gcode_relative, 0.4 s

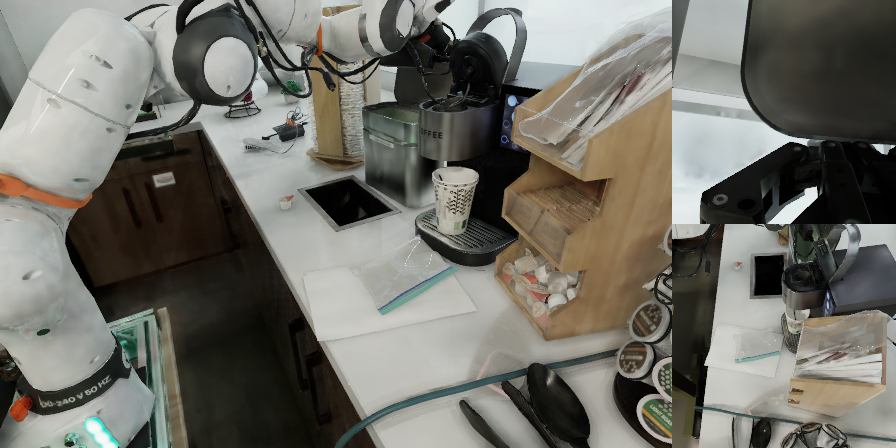R 886 280 322, 75 21 -63, -27 96 0, 0. Camera 206 -541 486, 33 80 -49, 90 -42 -9

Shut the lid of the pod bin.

G91 G1 X-56.3 Y-3.0 Z-2.4
